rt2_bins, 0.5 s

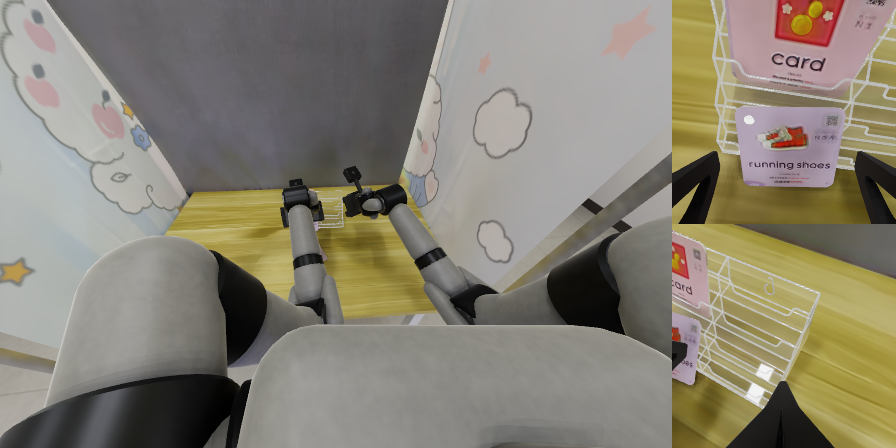R 625 20 108, 67 40 -63, 51 -86 -1, 0. L 605 173 62, 59 5 -81, 19 -98 8, 88. Base. Camera 63 59 588, 70 0 -72, 0 -100 0

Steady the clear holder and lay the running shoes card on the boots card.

0 128 128 128 128 128 128 255 133 128 121 127 127 125 0 128 128 128
